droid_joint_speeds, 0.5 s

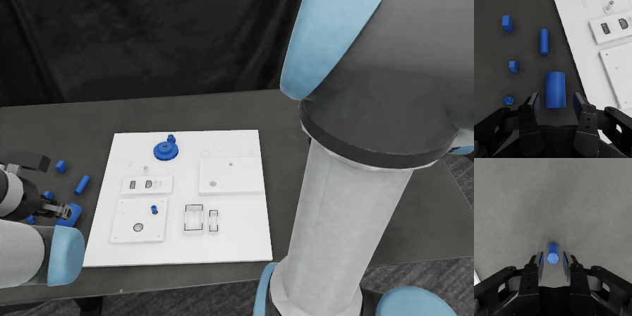R joints -206 -86 133 -137 -90 -5, 415 -300 68, 0 1 -100, -36 -93 -1, 26. L joints -190 -93 155 -177 -95 10, 371 301 75, 40 -15 -91, -36 -93 0, 44. Camera -130 2 726, 67 -10 -74, -15 -99 0

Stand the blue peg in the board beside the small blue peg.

[0.00, 0.01, 0.00, -0.01, 0.00, 0.00, 0.69, 0.00, 0.00, 0.00, 0.00, 0.00, 0.00, 0.49]
